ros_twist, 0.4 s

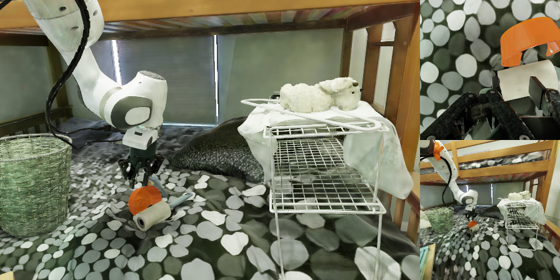R 457 326 161, -12 29 -95, 99 7 -11, 40. Camera 208 -476 541, 52 80 -30, 83 -55 -5

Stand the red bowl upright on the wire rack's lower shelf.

twist: {linear: {x: 0.002, y: 0.033, z: -0.075}, angular: {x: -0.17, y: 0.52, z: -0.09}}
gripper: {position: 0.040}
